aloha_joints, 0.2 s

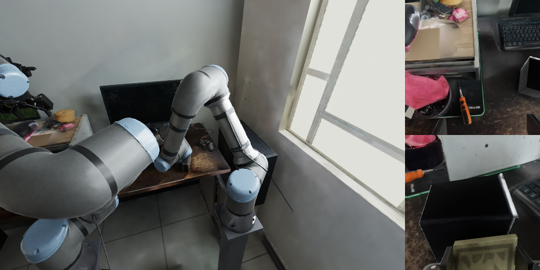R joints -47 -123 -125 31 111 -13, 494 85 98, 31 77 -56, 92 -39 -3, 68. L joints -45 -54 -110 -86 71 42, 377 381 426, 47 1 -88, -2 -100 -2, 87. Camera -422 -21 760, 80 -26 -55, -31 -95 0
[-0.790, -0.944, -1.912, -1.495, 1.237, 0.738, 1.00, -0.828, -2.140, -2.186, 0.540, 1.939, -0.232, 0.77]

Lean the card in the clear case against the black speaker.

[-0.790, -0.944, -1.912, -1.495, 1.237, 0.738, 1.00, -0.811, -2.179, -2.150, 0.550, 1.924, -0.222, 0.32]
